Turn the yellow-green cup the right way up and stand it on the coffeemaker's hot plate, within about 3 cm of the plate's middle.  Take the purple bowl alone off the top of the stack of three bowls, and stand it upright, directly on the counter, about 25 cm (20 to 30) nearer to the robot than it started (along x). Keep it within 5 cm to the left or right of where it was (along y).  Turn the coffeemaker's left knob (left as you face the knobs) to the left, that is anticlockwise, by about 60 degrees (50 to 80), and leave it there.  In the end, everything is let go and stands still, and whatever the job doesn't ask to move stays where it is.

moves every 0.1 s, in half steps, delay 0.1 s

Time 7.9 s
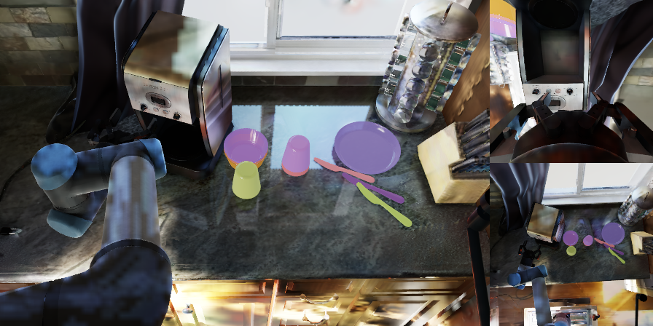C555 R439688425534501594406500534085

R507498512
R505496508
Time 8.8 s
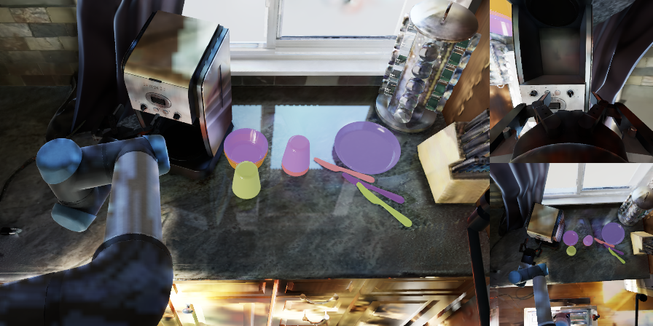C555 R440687426534500594406500534085

R500500498500500498460
R500500498500500498460
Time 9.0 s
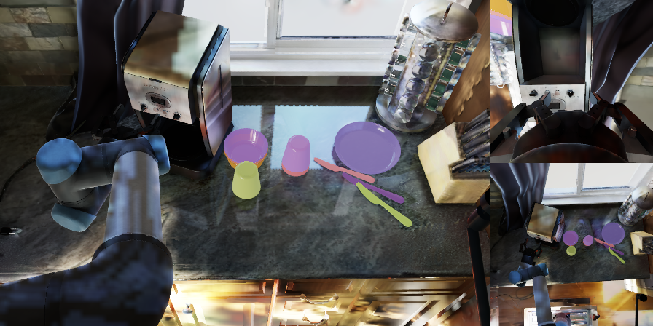C555 R440687426534500594406500534085

hold
R500502498500500498460
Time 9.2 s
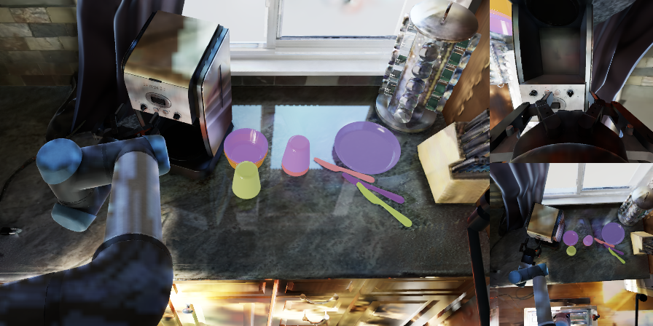C555 R440687426534500594406500534069

R500500498500500498460
R500500498500500498460
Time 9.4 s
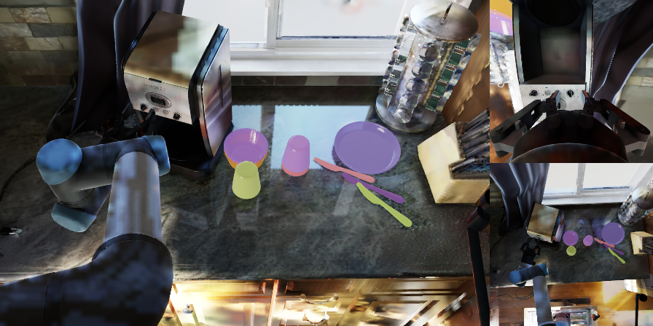C555 R440687426534500594406501534045

R500500498500500498460
R500498500500500498460
